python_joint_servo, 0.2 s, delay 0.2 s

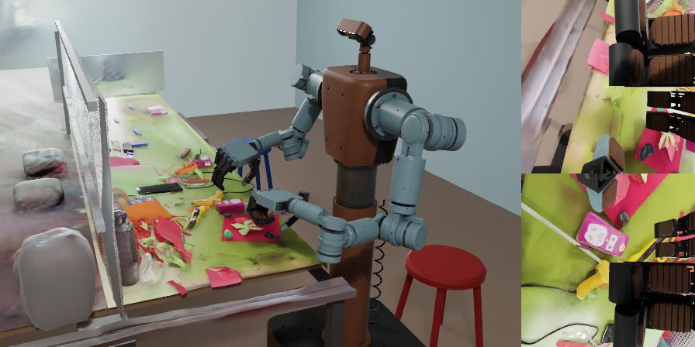R joints 114 -76 15 108 -47 -67 -125, 393 -187 117, -4 -19 -98, -99 15 1, 69, tips -74 -66 114, -90 -145 119, -68 -159 116, -14 -82 61, 5 -92 53. L joints -100 -81 -116 88 -93 -97 -91, 402 232 141, 7 -3 -100, 65 -76 7, 47, tips -74 76 107, -79 131 114, -56 144 112, -12 82 60, 8 92 53. Camera 946 1615 842, -32 -88 -34, -94 34 0
right.servo_j([1.998, -1.334, 0.268, 1.886, -0.816, -1.175, -2.176])
right.gripper.move(0.069)
right.move_thumb(-0.074, -0.066, 0.114)
right.move_index(-0.090, -0.145, 0.119)
right.move_middle(-0.068, -0.159, 0.116)
right.move_ring(-0.014, -0.082, 0.061)
right.move_little(0.005, -0.092, 0.053)
left.servo_j([-1.749, -1.419, -2.024, 1.528, -1.630, -1.689, -1.585])
left.gripper.move(0.047)
left.move_thumb(-0.074, 0.076, 0.107)
left.move_index(-0.079, 0.131, 0.114)
left.move_middle(-0.056, 0.144, 0.112)
left.move_ring(-0.012, 0.082, 0.060)
left.move_little(0.008, 0.092, 0.053)

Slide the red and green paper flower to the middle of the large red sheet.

right.servo_j([1.858, -1.067, 0.345, 2.105, -0.906, -1.147, -2.147])
right.gripper.move(0.079)
right.move_thumb(-0.074, -0.064, 0.115)
right.move_index(-0.093, -0.151, 0.119)
right.move_middle(-0.071, -0.165, 0.115)
right.move_ring(-0.014, -0.082, 0.062)
right.move_little(0.005, -0.092, 0.054)
left.gripper.move(0.050)
left.move_thumb(-0.074, 0.076, 0.106)
left.move_index(-0.078, 0.130, 0.113)
left.move_middle(-0.056, 0.143, 0.112)
left.move_ring(-0.012, 0.082, 0.061)
